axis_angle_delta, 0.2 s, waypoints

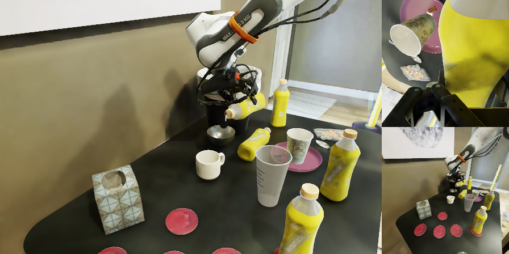R 626 -169 221, -34 -43 -84, 91 9 -41, 60. Camera 219 573 564, 61 -65 -46, -75 -66 -5

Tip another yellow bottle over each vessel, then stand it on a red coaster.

position: -4.6 -4.4 1.2; rotation: 0.31 0.46 0.83 14.5; gripper: 2.1
